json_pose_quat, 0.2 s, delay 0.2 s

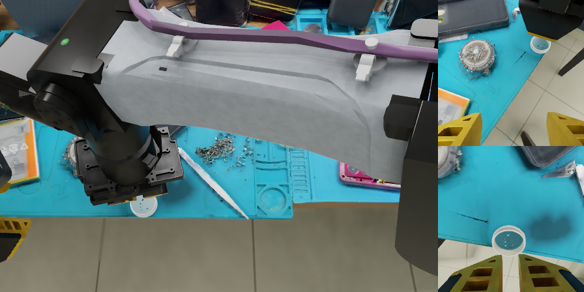R 185 111 49, 0 2 -100, 22 -97 -2, 8. L 149 238 94, 41 -58 -71, -82 -58 -1, 46. Camera -9 19 537, 46 0 -89, -1 -100 0
{"right": {"position": [0.185, 0.111, 0.049], "rotation": [0.011, -0.994, -0.112, -0.002], "gripper": 0.008}, "left": {"position": [0.149, 0.238, 0.094], "rotation": [0.173, 0.819, -0.426, 0.342], "gripper": 0.046}}

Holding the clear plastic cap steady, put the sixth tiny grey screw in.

{"right": {"position": [0.230, 0.076, 0.064], "rotation": [0.009, -0.996, 0.084, 0.000], "gripper": 0.007}, "left": {"position": [0.150, 0.238, 0.094]}}
